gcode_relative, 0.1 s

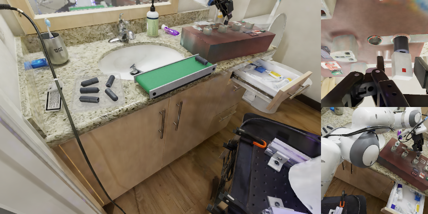R 673 413 139, 43 -48 -77, 73 69 -3, 42. Camera -309 314 354, 65 30 -70, 45 -89 4

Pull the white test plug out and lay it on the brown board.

G91 G1 X0.2 Y0.3 Z0.2 A0.0 B0.0 C0.0 S41.9
